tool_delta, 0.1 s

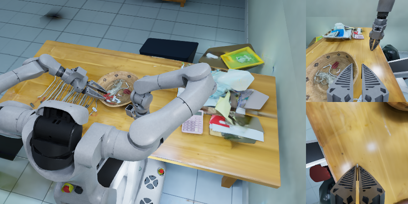R -57 1133 624, 0 100 0, 56 0 83, 5. L -280 1004 803, 78 61 -13, -16 1 -99, 31. Camera 1150, 0 80 60, 100 1 0

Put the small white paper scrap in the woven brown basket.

R502502497500501500498 L500500500500500500501
